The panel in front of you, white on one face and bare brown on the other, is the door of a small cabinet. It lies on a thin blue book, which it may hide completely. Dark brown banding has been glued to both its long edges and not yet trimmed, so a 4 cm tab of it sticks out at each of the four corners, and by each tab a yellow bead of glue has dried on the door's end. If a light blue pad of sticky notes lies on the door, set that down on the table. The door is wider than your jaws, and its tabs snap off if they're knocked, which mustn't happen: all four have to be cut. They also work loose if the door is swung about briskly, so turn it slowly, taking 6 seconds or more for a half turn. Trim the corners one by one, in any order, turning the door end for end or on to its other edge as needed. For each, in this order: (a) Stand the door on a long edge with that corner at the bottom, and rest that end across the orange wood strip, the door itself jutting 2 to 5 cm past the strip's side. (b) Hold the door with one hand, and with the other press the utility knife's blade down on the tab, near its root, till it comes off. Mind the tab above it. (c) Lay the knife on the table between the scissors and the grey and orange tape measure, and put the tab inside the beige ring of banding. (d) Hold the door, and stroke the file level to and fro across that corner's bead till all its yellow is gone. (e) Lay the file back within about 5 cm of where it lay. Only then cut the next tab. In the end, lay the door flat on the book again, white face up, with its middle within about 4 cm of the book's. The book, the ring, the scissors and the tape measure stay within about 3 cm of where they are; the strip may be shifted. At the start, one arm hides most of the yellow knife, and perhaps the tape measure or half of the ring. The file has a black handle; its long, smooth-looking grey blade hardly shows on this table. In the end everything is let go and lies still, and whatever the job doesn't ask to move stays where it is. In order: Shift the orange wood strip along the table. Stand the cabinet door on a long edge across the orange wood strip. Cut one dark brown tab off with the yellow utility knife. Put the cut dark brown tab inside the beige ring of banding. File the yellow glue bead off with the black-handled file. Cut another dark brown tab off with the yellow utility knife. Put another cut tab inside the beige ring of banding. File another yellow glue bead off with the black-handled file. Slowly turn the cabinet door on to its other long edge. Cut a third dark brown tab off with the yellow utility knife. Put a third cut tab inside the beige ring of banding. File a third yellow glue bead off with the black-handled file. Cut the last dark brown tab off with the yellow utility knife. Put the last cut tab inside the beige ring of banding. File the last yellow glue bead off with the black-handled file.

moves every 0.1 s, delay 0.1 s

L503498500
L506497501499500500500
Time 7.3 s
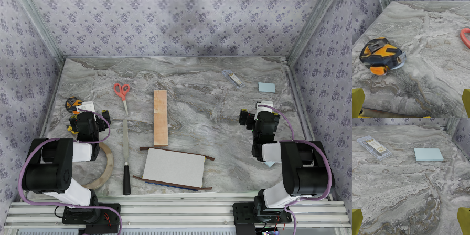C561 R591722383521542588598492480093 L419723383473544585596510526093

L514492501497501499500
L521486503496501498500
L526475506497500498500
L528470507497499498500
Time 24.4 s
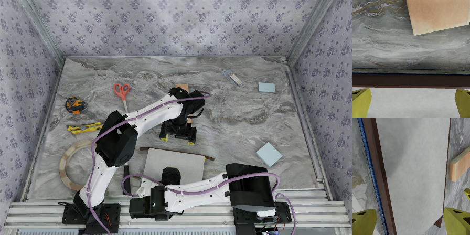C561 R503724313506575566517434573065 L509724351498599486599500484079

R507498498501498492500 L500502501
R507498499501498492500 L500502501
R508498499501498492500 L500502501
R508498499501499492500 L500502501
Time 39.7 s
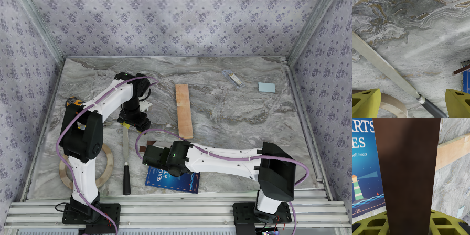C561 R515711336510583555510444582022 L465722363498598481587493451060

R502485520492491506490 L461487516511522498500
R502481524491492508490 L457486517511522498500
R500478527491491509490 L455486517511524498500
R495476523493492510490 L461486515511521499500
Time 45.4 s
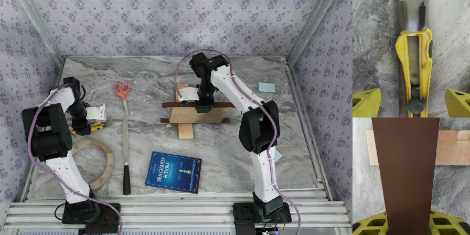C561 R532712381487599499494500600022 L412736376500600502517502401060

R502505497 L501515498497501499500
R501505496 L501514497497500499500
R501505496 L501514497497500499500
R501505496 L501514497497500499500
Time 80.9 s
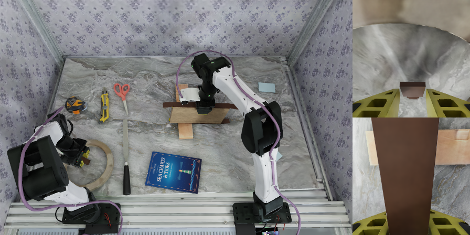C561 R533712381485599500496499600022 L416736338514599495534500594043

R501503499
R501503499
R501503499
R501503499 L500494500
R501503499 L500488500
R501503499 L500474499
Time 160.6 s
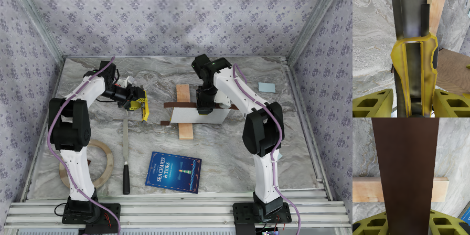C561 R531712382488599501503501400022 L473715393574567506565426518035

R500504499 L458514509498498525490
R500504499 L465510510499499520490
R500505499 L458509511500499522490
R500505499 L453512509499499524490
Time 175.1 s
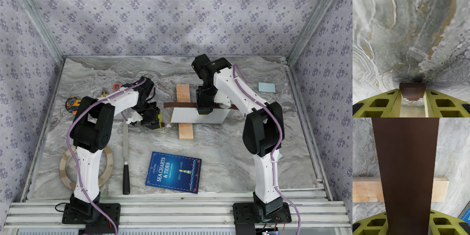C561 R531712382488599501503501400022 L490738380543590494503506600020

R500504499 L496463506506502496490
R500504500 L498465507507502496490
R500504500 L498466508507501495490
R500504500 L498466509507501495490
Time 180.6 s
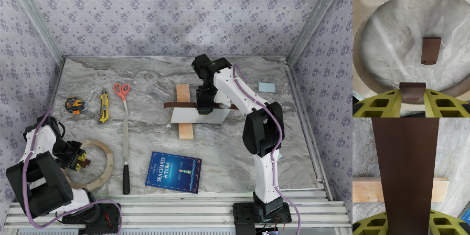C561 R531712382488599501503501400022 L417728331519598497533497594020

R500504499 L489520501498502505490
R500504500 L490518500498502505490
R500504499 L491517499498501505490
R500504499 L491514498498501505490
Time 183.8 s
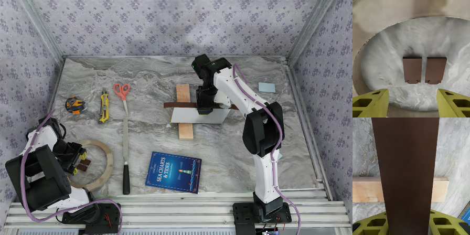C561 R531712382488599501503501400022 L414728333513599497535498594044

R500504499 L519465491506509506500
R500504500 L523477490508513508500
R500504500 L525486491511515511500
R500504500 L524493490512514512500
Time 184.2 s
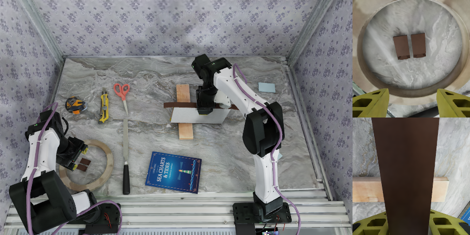C561 R531712382488599501503501400022 L420719332507600505546492588044

R500504499 L522496492513514513500
R500504499 L520495497515512513500
R500504500 L517495502517511513500
R500504500 L516494504518509513500
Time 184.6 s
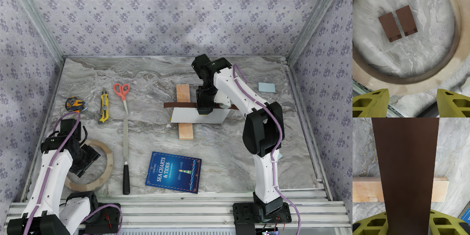C561 R531712382488599501503501400022 L430719327500599516566489574044

R500504500 L514494506518508513500
R500504499 L513493508518506512500
R500504499 L512492509519504511500
R500504500 L511490510519503510500
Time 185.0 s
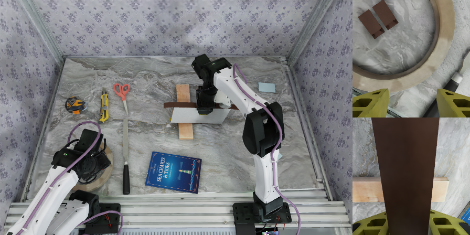C561 R531712382488599501503501400022 L437719325493596528581489558044

R500504499 L511489510520503509500
R500504499 L511488510520503508500
R500504500 L512488509520503507500
R500504500 L513487509521503507500
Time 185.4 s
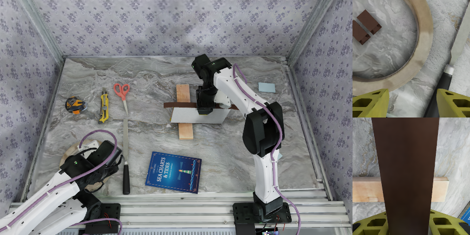C561 R531712382488599501503501400022 L443718324489590542590491543044

R500504500 L514489509521504507500
R500504500 L514492508522505507500
R500504499 L515499508522506508500
R500504499 L516502508522506507500
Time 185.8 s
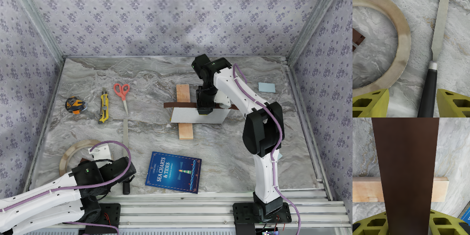C561 R531712382488599501503501400022 L450718323489581558597496524044

R500504499 L513500510519502503500
R500504500 L513498511518501499500
R500504499 L513498510516501497500
R500504500 L513499508514502498500
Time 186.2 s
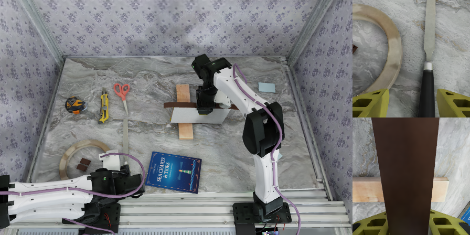C561 R531712382488599501503501400022 L453721323487574566599502517044

R500504500 L512499508513502497500
R500504500 L511498507512501497500
R500504500 L510499507511501497500
R500504500 L511498506511501497500
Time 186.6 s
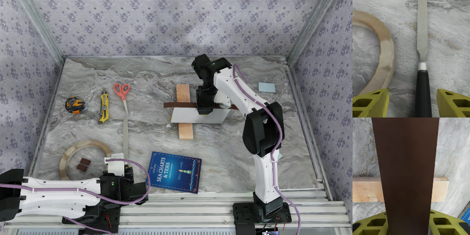C561 R531712382488599501503501400022 L456724323488569572599505511044

R500504500 L510499506510501497500
R500504499 L508497506509501496500
R499504499 L505495506508500495500
R500504499 L504493506507499495500
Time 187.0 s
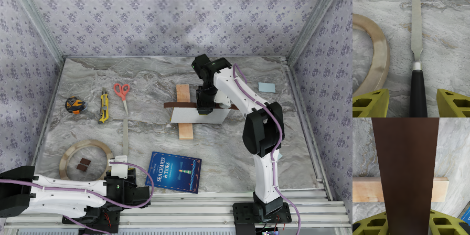C561 R531712382488599501503501400022 L457726324489566574599506509044

R500504500 L504493505507499495500
R500504500 L503493505506499495500
R500504500 L503493505506499496500
R500504500 L502494504505499496500
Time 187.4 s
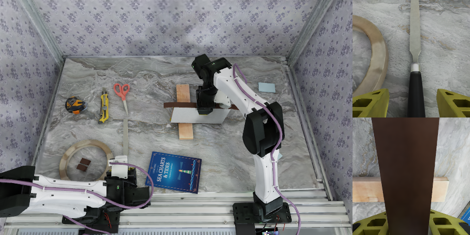C561 R531712382488599501503501400022 L458725324490564576599504509044

R500504499 L502495503504499497500
R500504499 L501497502502499498500
R500504500
R500504500
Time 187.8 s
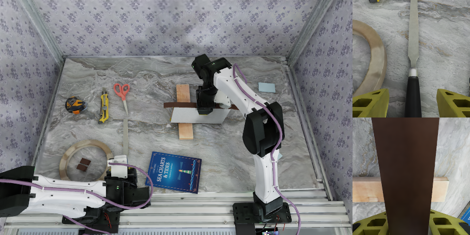C561 R531712382488599501503501400022 L458724325491562578599502510044

R500504500
R500504499
R500504500
R500504500 L502500500500500499500
R500504500 L504500500500501498500
R500504500 L508502501500502496500
R500504500 L511503502500502495500
R500504500 L510508503500503496500
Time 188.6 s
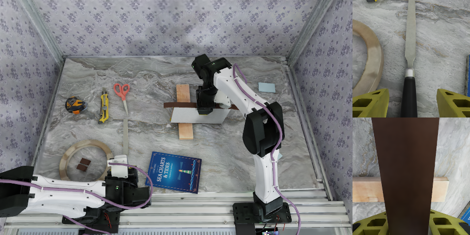C561 R531712382488599501503501400022 L460724325494562578599497510044

R500504499 L509512504500503498500
R499504499 L504516505
R500504500 L502518506
R500504500 L499520505500501503500
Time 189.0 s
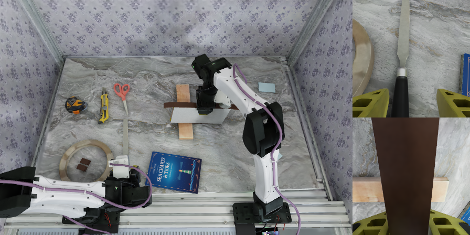C561 R531712382488599501503501400022 L461727326497561579599493509044

R500504500 L498520504499501503500
R500504500 L499517504499501503500
R500504500 L500514504
R500504499 L502513504
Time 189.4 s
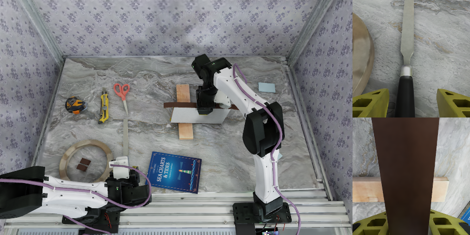C561 R531712382488599501503501400022 L460732327495561579599495510044

R500504500 L503513503
R500504500 L501513502
R500504500 L501513502499502502500
R500504499 L500510501499501502500
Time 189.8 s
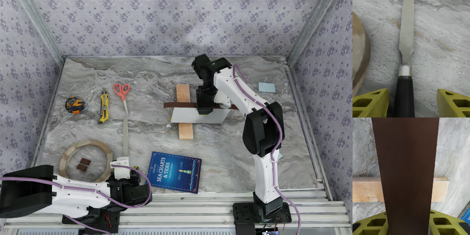C561 R531712382488599501503501400022 L460736328495561579599495510044

R500504500 L499509501498501503500
R500504500 L497508501498501504500
R500504500 L495509500498501505500
R500504499 L494509499498501506500
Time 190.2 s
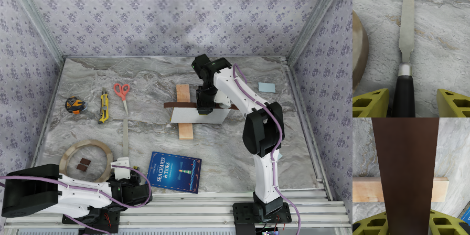C561 R531712382488599501503501400022 L459738329495561579599496510044

R500504500 L494509499498501506500
R500504500 L495507500498501505500
R500504500 L496505500498501504500
R500504500 L497504500498501503500
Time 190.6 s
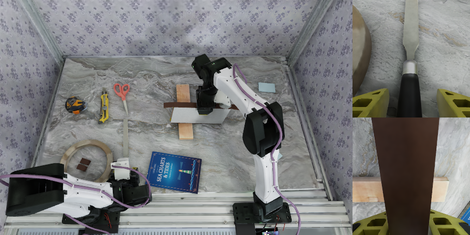C561 R531712382488599501503501400022 L458739329493561579599498510044

R500504499 L498504499498501503500
R500504500 L498504499498501503500
R500504500 L498504499498501503500
R500504500 L498504499498501503500
R500504500 L498503499
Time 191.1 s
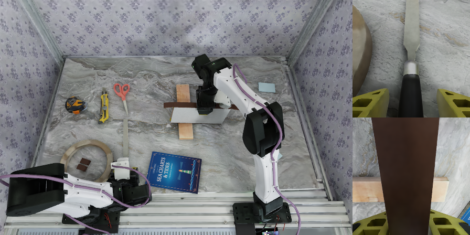C561 R531712382488599501503501400022 L458739329493561579599499510044

R500504499 L499502499
R500504500 L500502499
R500504499 L500502499
R500504499 L500502499
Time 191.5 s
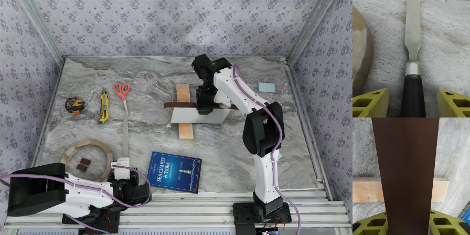C561 R531712382488599501503501400022 L458739329492561579600501509044

R500504500
R500504500
R499504500
R500504500 L501501499499500499460
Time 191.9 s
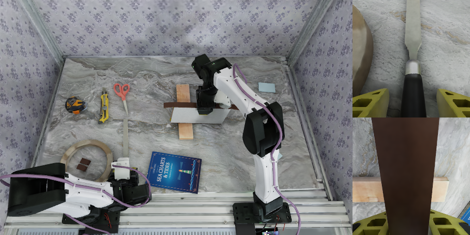C561 R531712382488599501503501400022 L458740329492562578600501509044

R500504500 L501501499499500500460
R500504499 L499501499500500500478
R500504500 L499501499500500500480
R500504500 L499501499500500500480
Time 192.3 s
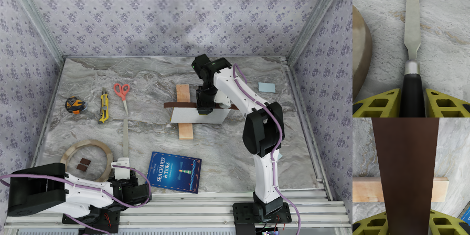C561 R531712382488599501503501400022 L458740329492562578600501509021

R500504500 L500500499500500500480
R500504500 L498501499499500501490
R500504499 L497501499
R500504500 L494499498499500503490
R500504500 L492497497498500505490
R500504499 L493492498498500505490
R500504500 L494486498499500505490
R500504500 L502479501500502502490
R500504500 L512473504501503499490
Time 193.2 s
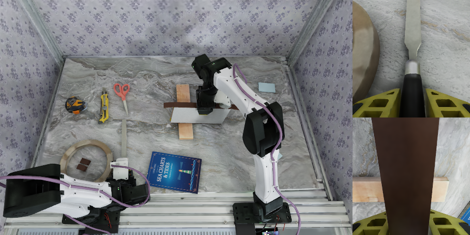C561 R531712382488599501503501400022 L456739328490563577599505509021

R500504499 L526469511502505497490
R500504500 L534467517504506497490
R500504500 L529473516504505498490
R500504500 L533475520505505497490
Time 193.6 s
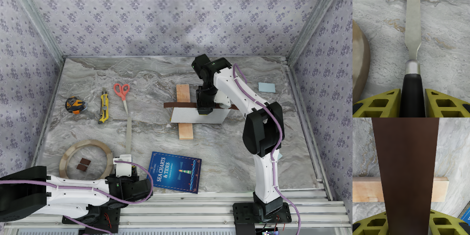C561 R531712382488599501503501400022 L461734329494565576600503505020

R500504500 L538477525505506496490
R500504500 L541477527506505495490
R500504500 L546478532506506494490
R500504500 L548480536507507494490
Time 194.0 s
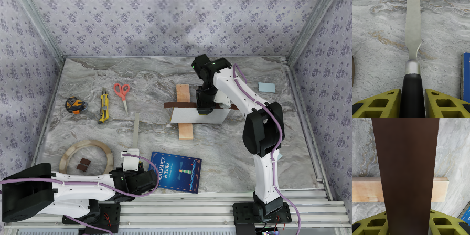C561 R531712382488599501503501400022 L467732333496566575600505501020

R500504500 L540481531507506493490
R500504500 L539483532507505493490
R500504499 L539484534507504494490
R500504500 L535484530507503494490
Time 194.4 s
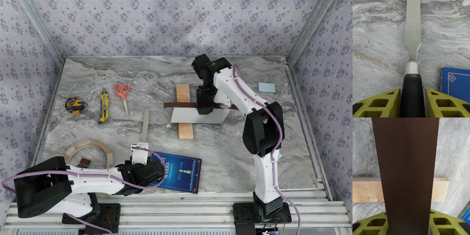C561 R531712382488599501503501400022 L475733341499567574600507496020

R500504500 L536482527507502493490
R500504500 L536482524507501492490
R500504500 L531482521507500493490
R500504499 L530482518507500493490
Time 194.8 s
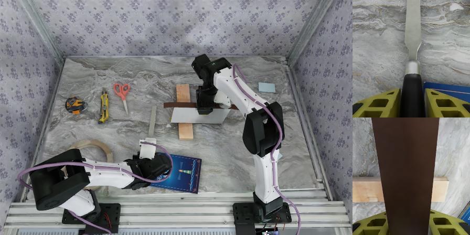C561 R531712382488599501503501400022 L482734345500567574600507493020

R500504500 L528482515507499493490
R500504500 L528482514507499493490
R500504499 L527482513507499493490
R500504500 L525482511507499493490
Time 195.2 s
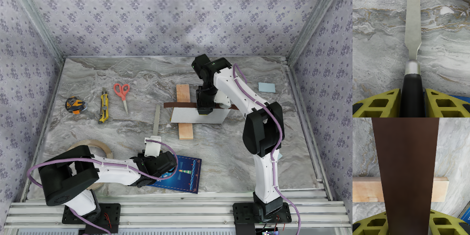C561 R531712382488599501503501400022 L485735346500567574600507493020

R500504500 L526482510507499493490
R500504500 L525482510507499493490
R500504500 L524482510507499493490
R500504500 L522483509507499493490
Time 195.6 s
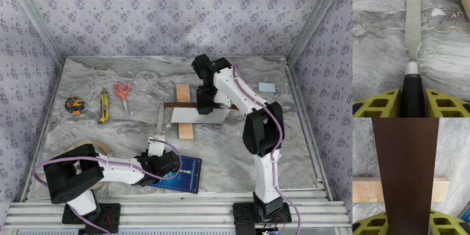C561 R531712382488599501503501400022 L488735347501567574599507492020

R500504500 L520483509507499493490
R500504500 L518482509507498493490
R500504499 L518481509507498493490
R500504499 L518481509507498493490
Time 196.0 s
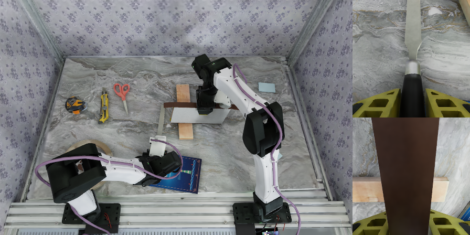C561 R531712382488599501503501400022 L489735347501567574599507491020

R500504500 L516482509507498493490
R500504500 L515482509507498494490
R500504500 L512484508507498494490
R500504500 L508487507506498496490
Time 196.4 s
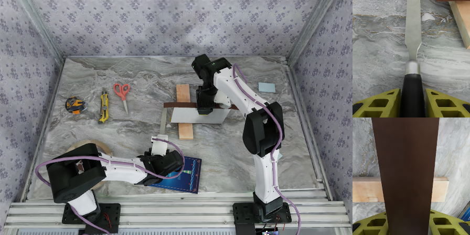C561 R531712382488599501503501400022 L492733348504566575600504491020

R500504500 L503492505504498497490
R500504500 L501495504503498499490
R500504499 L501497502
R500504500 L501498501
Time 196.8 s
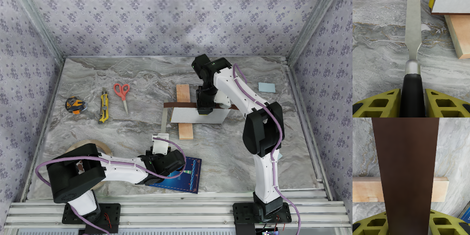C561 R531712382488599501503501400022 L493731349504563578600502494020

R500504500
R500504500
R500504500
R499505499 L502502500
R499506498 L503503500
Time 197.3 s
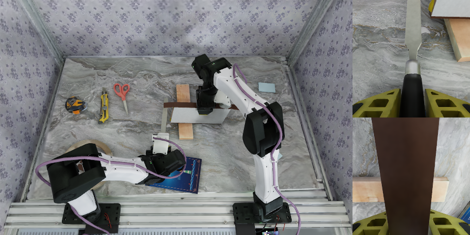C561 R531712382488599501503501400022 L493730349504562578600502494020

R499507498 L508504500
R499507497 L511505499
R498508496 L517504500
R498509496 L520503500
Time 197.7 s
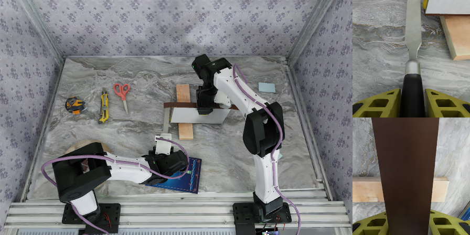C561 R531712382488599501503502400022 L496732349503562578600502494020

R498509496 L524501501
R498509496498500498490 L529500500
R498509496498500498490 L527499503498503498490
R498509496497499498490 L526498506497505496490
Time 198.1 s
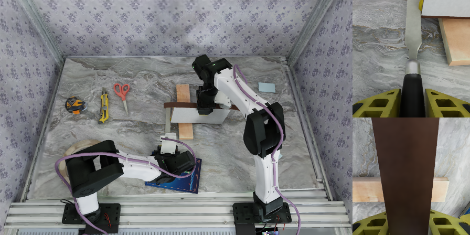C561 R531712381488599502503502400022 L499733351497560580600506499020

R498509497498499498490 L524497509496506495490
R497509497498498498490 L524496513496507494490
R497509497498498498490 L523496516496507494490
R497509497498498498490 L522496517497508494490
